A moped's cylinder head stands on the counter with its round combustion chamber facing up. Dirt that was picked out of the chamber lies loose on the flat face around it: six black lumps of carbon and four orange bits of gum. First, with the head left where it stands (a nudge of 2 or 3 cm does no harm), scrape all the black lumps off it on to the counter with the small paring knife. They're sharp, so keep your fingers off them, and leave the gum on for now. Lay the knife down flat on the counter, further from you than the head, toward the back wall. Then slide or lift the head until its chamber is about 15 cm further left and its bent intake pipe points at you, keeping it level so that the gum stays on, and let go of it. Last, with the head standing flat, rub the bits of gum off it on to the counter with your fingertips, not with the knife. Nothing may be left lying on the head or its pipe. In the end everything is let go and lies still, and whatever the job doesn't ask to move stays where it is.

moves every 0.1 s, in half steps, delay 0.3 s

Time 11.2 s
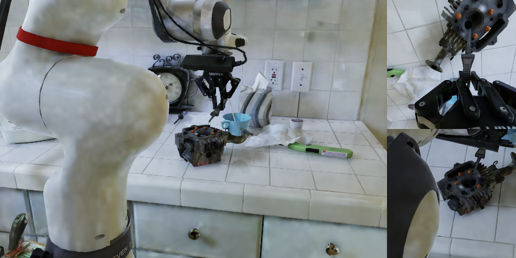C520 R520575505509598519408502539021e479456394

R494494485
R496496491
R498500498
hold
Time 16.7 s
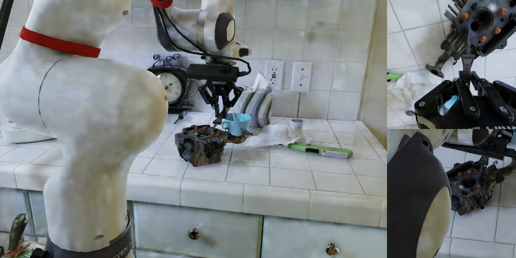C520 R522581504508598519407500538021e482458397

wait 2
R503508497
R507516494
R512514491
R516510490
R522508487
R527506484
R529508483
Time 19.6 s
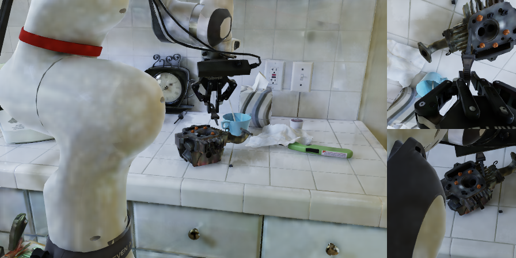C520 R514577505499597523401503485021e481456393

R433500530500448508490
R453498527500462508490
R457498526500466508490
R461498525498470509490
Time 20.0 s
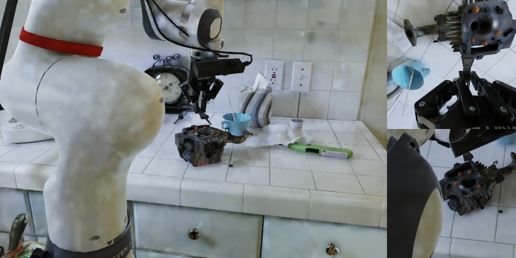C520 R504577506493597522409503459021e480456394

R461496525498470511490
R467496524498476511490
R478502521498486511490
R488508517498492509490
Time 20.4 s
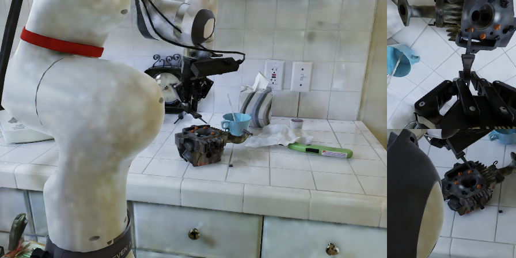C520 R498578508490597520418504443021e480457395

R493512514498496509490
R494512512500498508490
R499512513500498508490
R499506515500498508490
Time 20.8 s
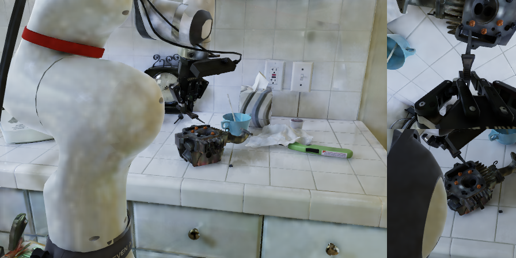C520 R495579509488597519422503437021e481458396

R499502515502498508490
R498498517502500508490
R496496517502500508490
R497498515502500508490
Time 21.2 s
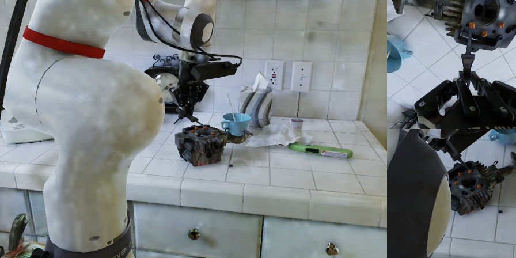C520 R495581509487598518423502437021e481459397

R499498515502500508490
R501500512501500506490
R498500511
R496500511
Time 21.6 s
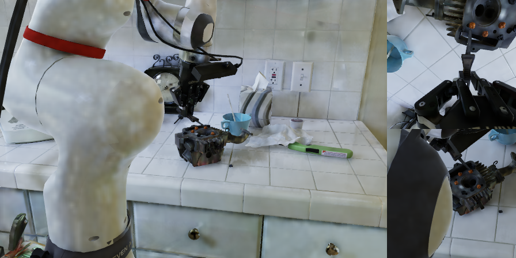C520 R496581509487597518423502437021e482459397

R496500511
R496500511
R496500509
R495500507
R497498503
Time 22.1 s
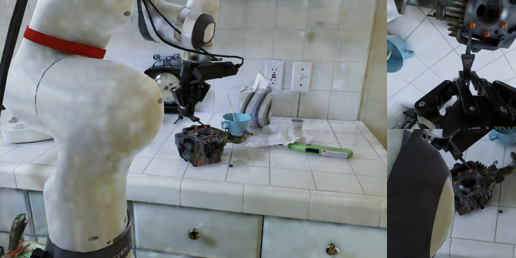C520 R496581509486597519423501437021e482459398

hold
R499496496
R499498496
R499498496
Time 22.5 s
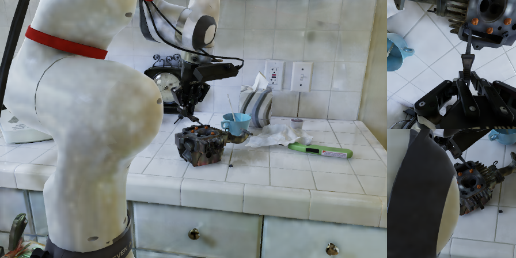C520 R496581511485597519423500437021e483460398

R499498496
R501498496
hold
hold
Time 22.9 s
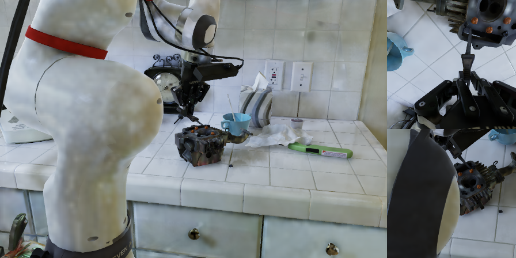C520 R496581511484597519423500437021e483460398

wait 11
R503510497
R508520498
R513516495
R518508496
R520504497
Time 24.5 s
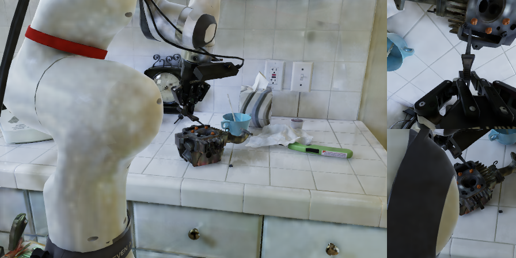C520 R496581510484597519423500437021e483459398

R520502497
R520508506
R521514512
R523516521
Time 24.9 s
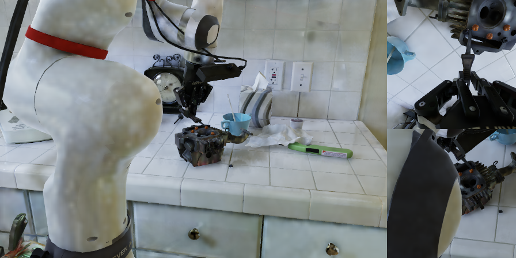C520 R498582509485597518423500436021e484459398

R525518529
R527520537
R528522541
R528522543
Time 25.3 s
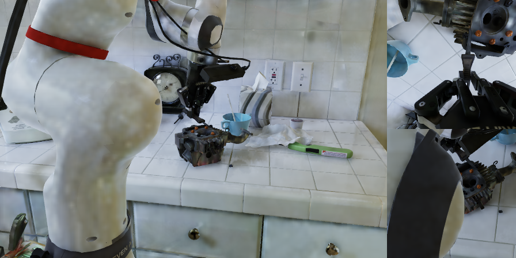C520 R501582509485597518423500437021e484460398

R530522542
R525496537
R519470530
R494462512500488498490
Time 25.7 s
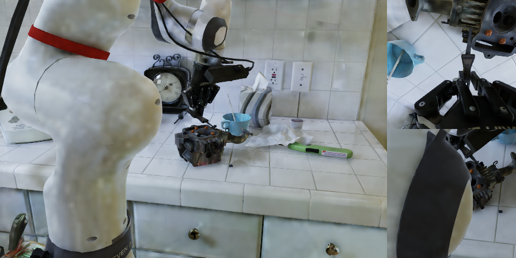C520 R503583512484597519422500437021e486461400

R472462494500480498490
R445478474500472498490
R425490460500468500490
R437500459500474500490
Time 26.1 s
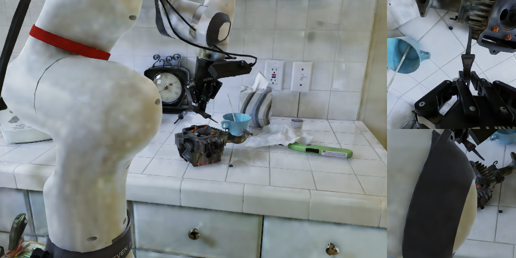C520 R504579514483597519424499435021e487462400

R436506453500474500490
R437506451502472500490
R447504459502478500490
R450502460502478500490
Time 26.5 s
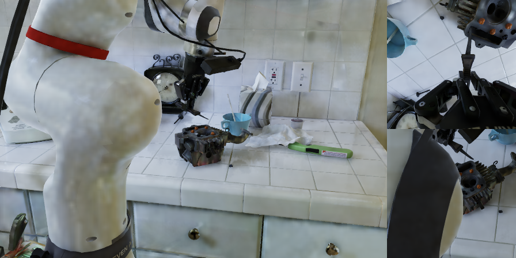C520 R495577511480597516435499424021e483459397

R457500465504480499490
R460500470504482499490
R465500473504486499490
R473500480504488499490
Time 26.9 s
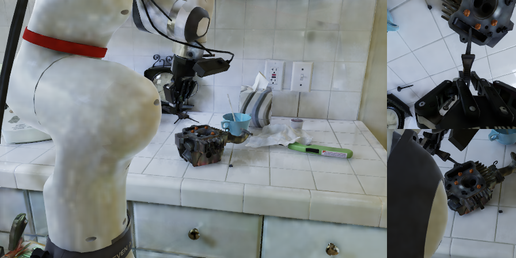C520 R486578505478597513445498416021e480457394

R485506489504494499490
R495512495
R500518500
R502518502
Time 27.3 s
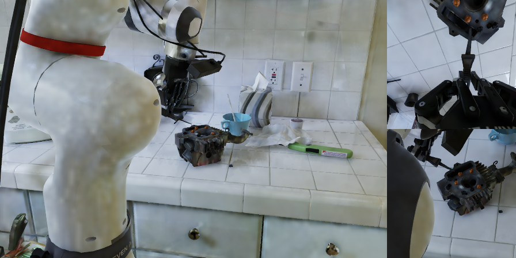C520 R480578500476597511452498412021e478455392

R501518504
R502514508
R500510510
R501508512
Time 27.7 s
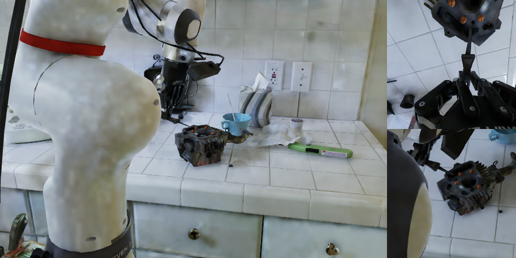C520 R480580498476597510453497412021e478455392

R501506514
R500506510
R500508508
R499508506
R499506506
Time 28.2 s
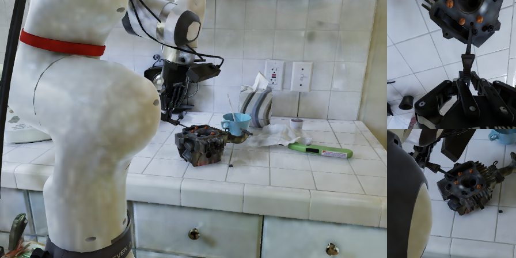C520 R480580498476597510453498412021e478455392

R499504506
R498502509
R498502509
R499502506
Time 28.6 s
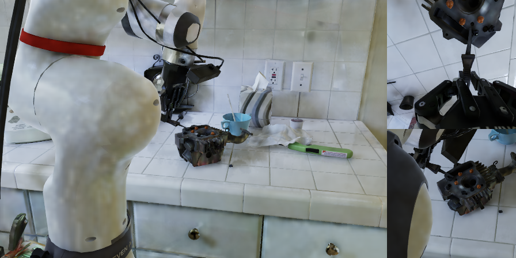C520 R480581498477597511453498412021e478455392

R499504504
hold
hold
hold
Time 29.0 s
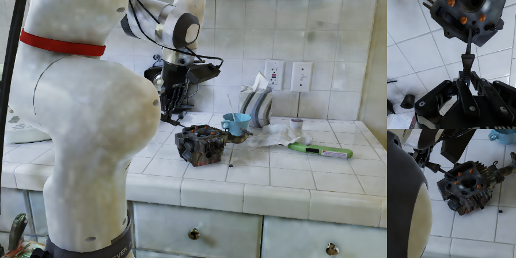C520 R480581499477597512453500412021e478455392

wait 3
R499506496
R498514492
R496514484
R495512479
R492512467
R491512459
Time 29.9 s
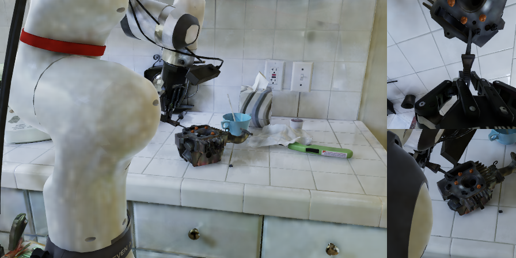C520 R480582499477596513452500412021e478455392

R493510450
R497506443
R499502441
R501498440
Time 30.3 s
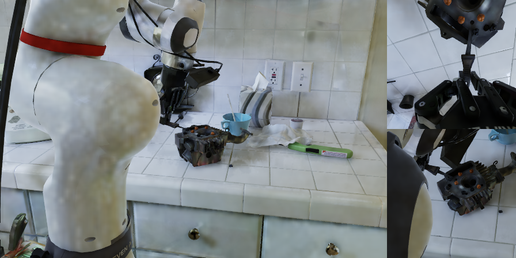C520 R479583497476596513453500412021e477455391

R497498443
R496498446
R494498448
R494498448
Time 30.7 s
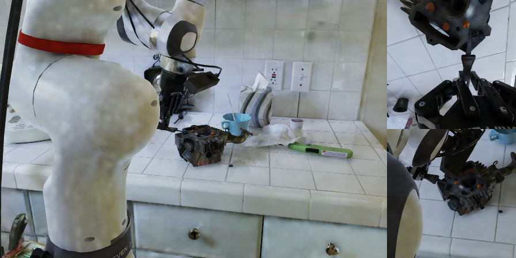C520 R478585491475596513453499412021e476454389

R496468456
R501438467
R508430472499482496490
R513434466500466498490
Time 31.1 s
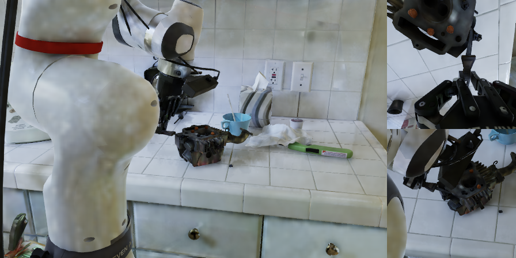C520 R477586486475596512452499412021e473452386

R517452465498454500490
R521468466498450500490
R522480472497446503490
R525484474497444503490
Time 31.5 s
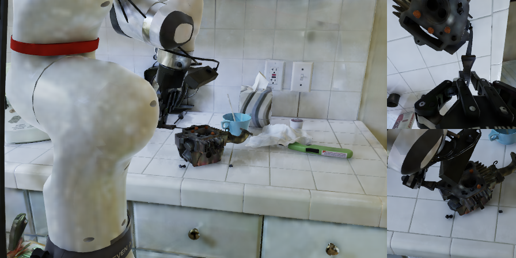C520 R477580482475596511461501408021e469450381

R527486475496442501490
R528488477496442501490
R528492477494442501490
R528492479495442503490
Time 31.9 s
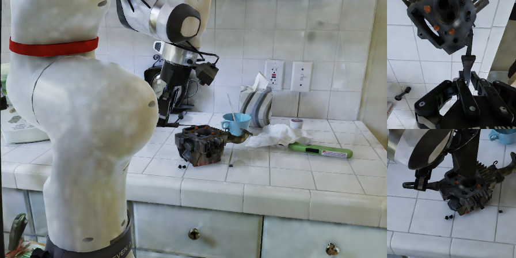C520 R480578478472596505487501401021e468450380

R530494479495442503490
R532492478494442501490
R532492478494442501490
R532492478494442501490
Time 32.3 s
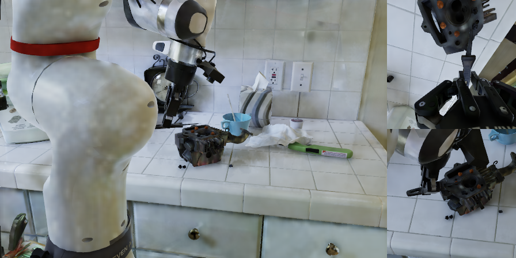C520 R482578475472596497516502401021e470450381

R525492484494458501490
R520496489494474501490
R517502492494486499490
R515504493494492499490
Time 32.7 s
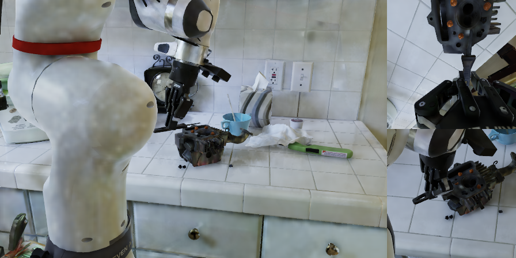C520 R485578472473596490542502409021e472451382

R517506492493496497490
R519506492493496497490
R519502494495498497490
R519498496
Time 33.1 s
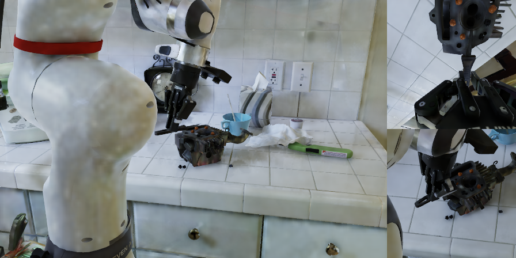C520 R486580471473595488549503413021e473451383

R518496498
R516494498
R518494496
R518496496
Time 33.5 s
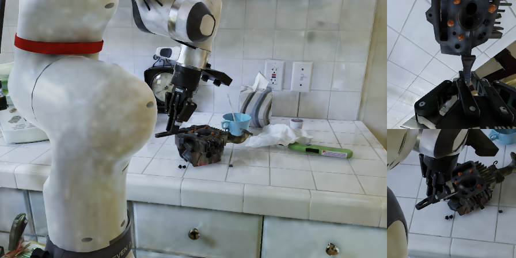C520 R486581471472595487549502413021e474452384

R511496495
R505496497
R503496497
R502496498
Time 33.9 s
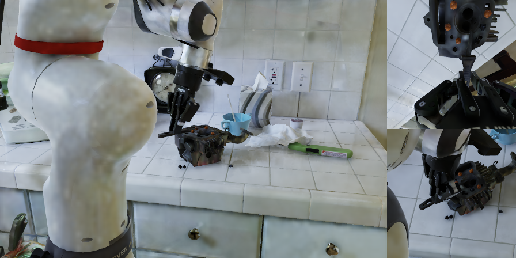C520 R488581470474595486549501413021e474452384

R502496498
R502496498
R500496498
hold
hold
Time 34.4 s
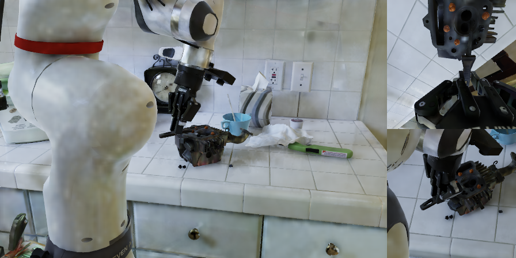C520 R489581470474596486549501413021e474452384

hold
hold
hold
hold
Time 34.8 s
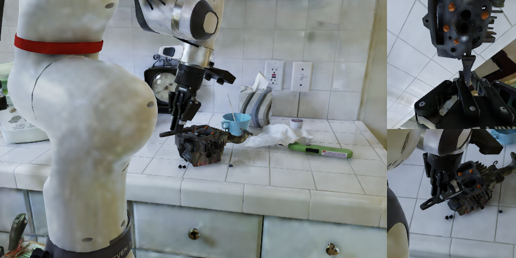C520 R489580470474595485550500413021e475452384

R500498500494500510490
R500494500489500517490
R501494504487500524490
R502494508488500527490
R500500510493502522490
R497506513498502517490
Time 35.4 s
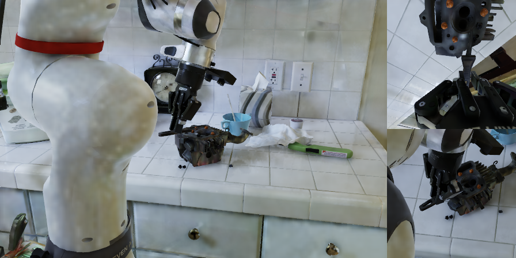C520 R489580469471594481550498413021e476452385

R492504512501502512490
R490500509502502510490
R489496507504502507490
R491494506503502505490
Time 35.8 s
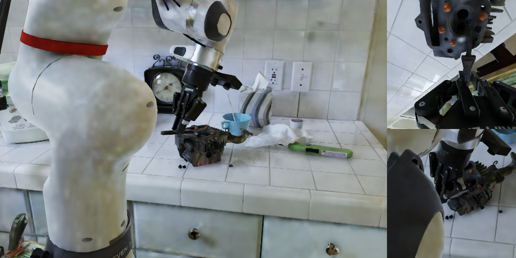C520 R490580469464590476550497414021e481455389

R491494504503502505490
R491494504503502505490
R493494504503502505490
R494496501
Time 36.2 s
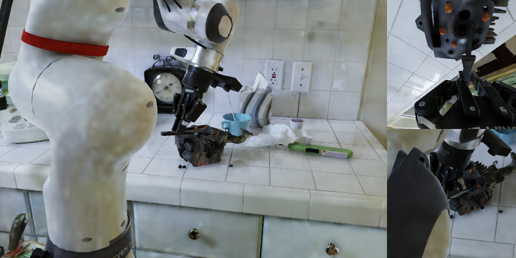C520 R490581470463590476550497413021e482455390

R498496500
R498498498
hold
hold
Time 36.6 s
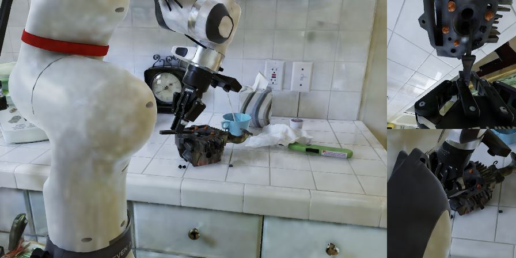C520 R489580470460589477549500413021e482455390

hold
hold
hold
hold
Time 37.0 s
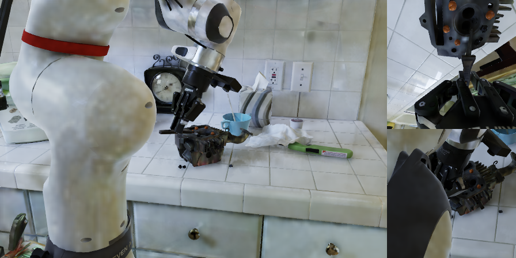C520 R489580470460589478549500413021e482455390

R503510495
R506520492
R509518488
R514516482
R520514479
R525512476
R527512473
R530510469
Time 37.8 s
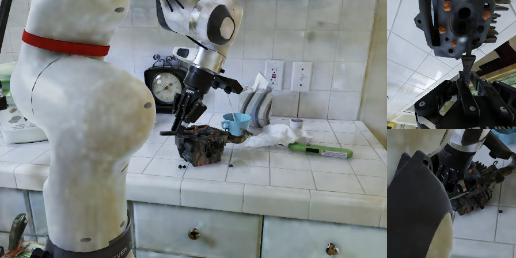C520 R490581469459588477549500413021e482455389

R531512464
R530514462
R532516460
R532516460
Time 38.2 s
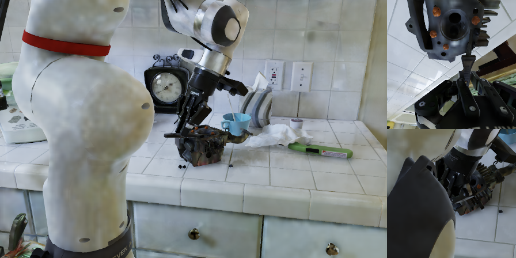C520 R493581466459588478549501413021e483455389

R526490469
R520462479501502494490
R515458493503516485490
R510462500505528476490
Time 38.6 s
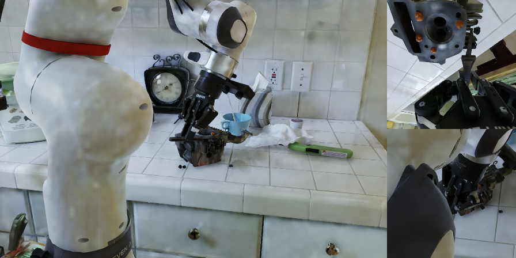C520 R496582462458588478548501413021e482454387

R505476505506542472490
R504492507507548468490
R502502510507550468490
R501506512507552468490
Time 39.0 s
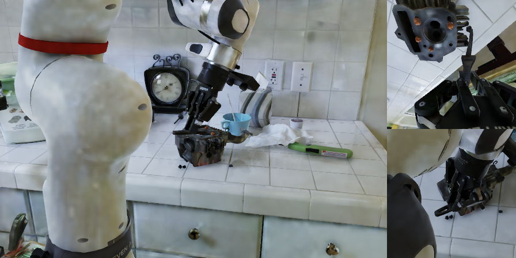C520 R499577462461590482542500409021e479452383

R499506515509552467490
R499504515509552467490
R498502509507538476490
R498502502504524483490
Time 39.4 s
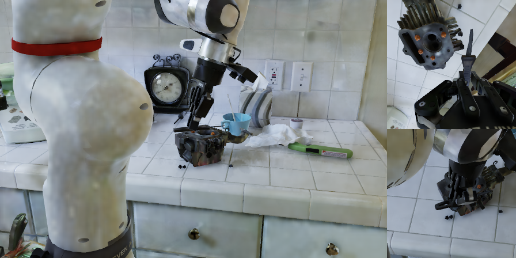C520 R499576464471595492519498402021e472450378

R502502502504514489490
R505504503504508491490
R505504505503506493490
R503504505503504493490
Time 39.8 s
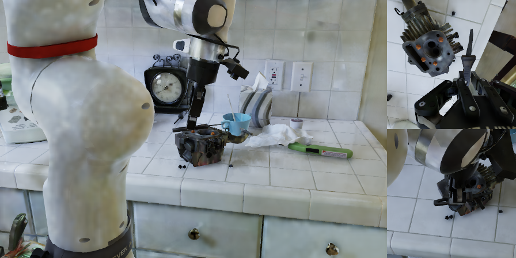C520 R499576465479598498503498400021e467449375

R503504503503502495490
R502502500
hold
R503498497
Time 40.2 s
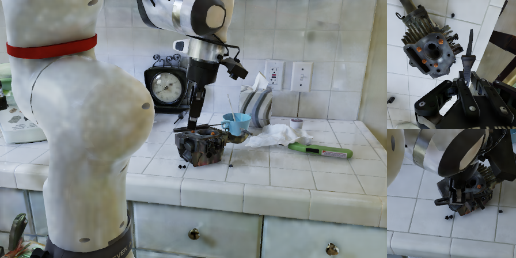C520 R499576466481598500500500400021e467449375

R504498499
hold
hold
hold
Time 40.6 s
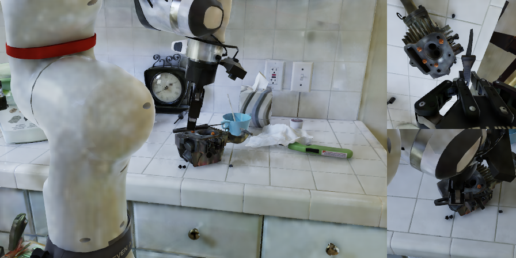C520 R499576466482598501500500400021e466449374

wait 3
R496502501496488509490
R492502502494476520490
R488502503492464528490
R488502509493460534490
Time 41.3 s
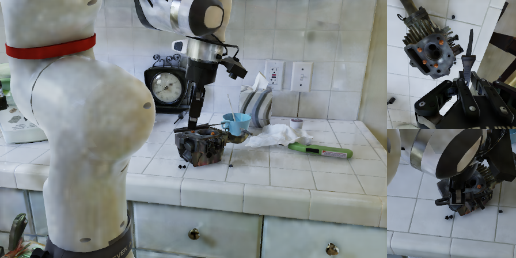C520 R499576466483598500500500400021e466449374

R486502518492458539490
R484502520493456541490
R483502522493456543490
R485502522493456543490
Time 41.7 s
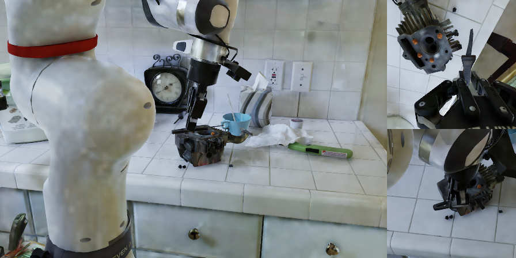C520 R498576463475597493515497401021e469449377

R490508521495468534490
R498512517499480523490
R501514512500488516490
R503512505501490512490
